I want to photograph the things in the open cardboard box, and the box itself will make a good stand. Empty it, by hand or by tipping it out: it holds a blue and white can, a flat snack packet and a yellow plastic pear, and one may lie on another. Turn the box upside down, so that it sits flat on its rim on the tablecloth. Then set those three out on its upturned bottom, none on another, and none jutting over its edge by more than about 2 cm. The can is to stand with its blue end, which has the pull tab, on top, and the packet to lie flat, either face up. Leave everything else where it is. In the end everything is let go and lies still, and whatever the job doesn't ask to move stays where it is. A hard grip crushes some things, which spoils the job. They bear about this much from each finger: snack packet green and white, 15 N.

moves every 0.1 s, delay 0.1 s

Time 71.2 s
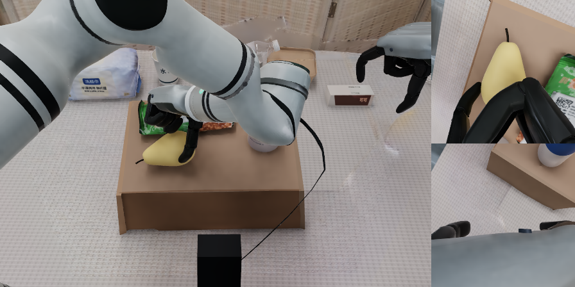C549 R570607372470594483450500587079e607518291 L481633364507598484459518590062e478538321

hold
hold
hold
L499500501501500500526
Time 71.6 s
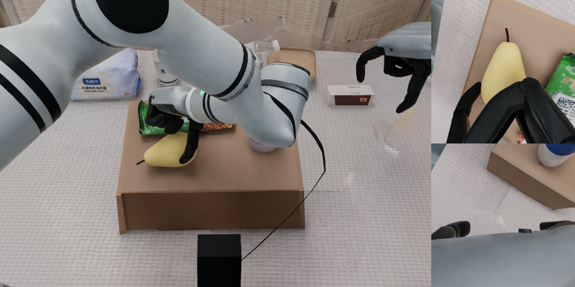C549 R570607372470594483450500587079e607518291 L481633364507598484459518590062e478538321

L499500501501500500526
L499500500500500500521
L500500500500500500506
hold
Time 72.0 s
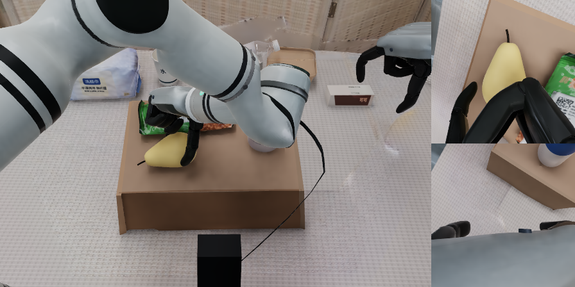C549 R570607372470594483450500587079e607518291 L481633364507599484459517590076e478538321

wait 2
L498484501
L496467502
L490460503
L486463501
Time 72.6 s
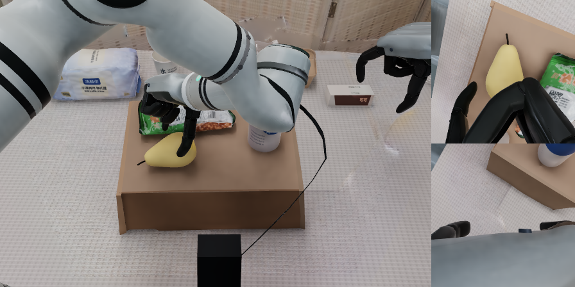C549 R570607372470594483450500587079e607518291 L480625365507599484459517590077e475532322

L478466500
L474467501
L474473501
L477478500
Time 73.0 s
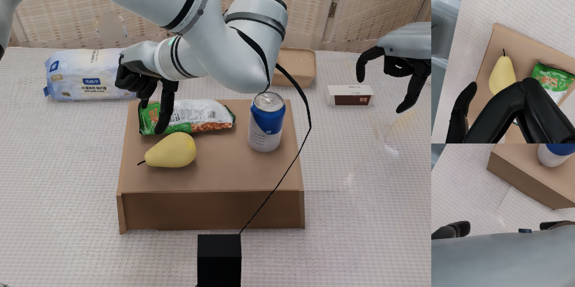C549 R570607372470594483450500587079e607518291 L471612365507599484459517590077e466520322

L484485500
L490489500
L496495500
hold
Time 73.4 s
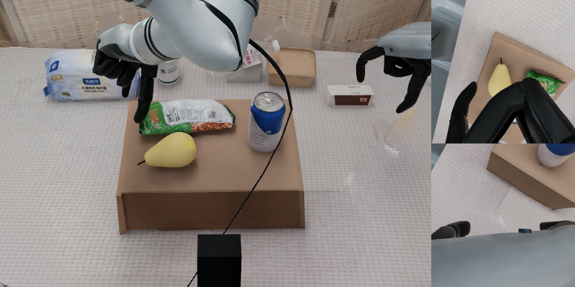C549 R570607372470594483450500587079e607518291 L465606365507599485459517590077e460515322

hold
hold
hold
hold
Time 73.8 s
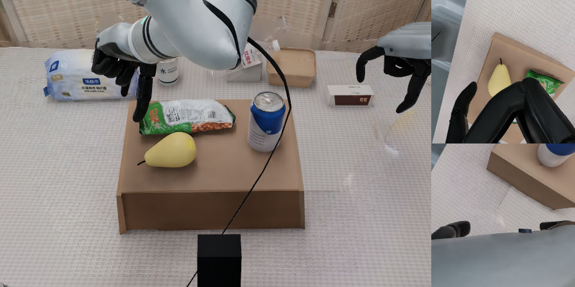C549 R570607372470594483450500587079e607518291 L465606365507599484459517590077e459514322

hold
hold
hold
hold
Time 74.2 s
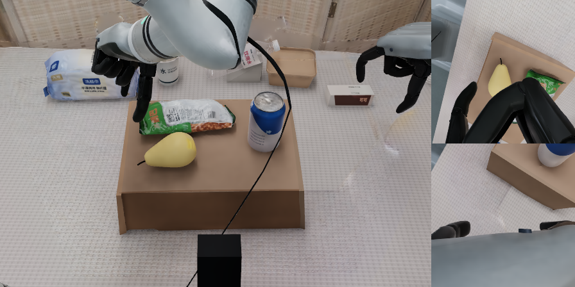C549 R570607372470594483450500587079e607518291 L465606365507599484459517590077e459514322

hold
hold
hold
hold
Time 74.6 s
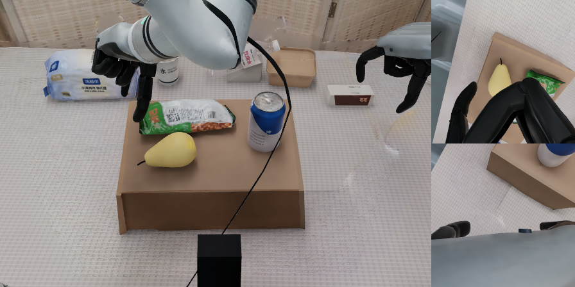C549 R570607372470594483450500587079e607518291 L465606365507599484459517590077e459514322

done
